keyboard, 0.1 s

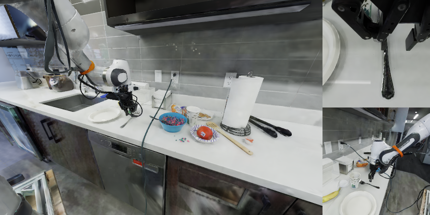R -214 344 664, 3 100 6, 92 -1 -38, 41. Camera 402, 0 40 92, 100 -1 0

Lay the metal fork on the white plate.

> f7 x1
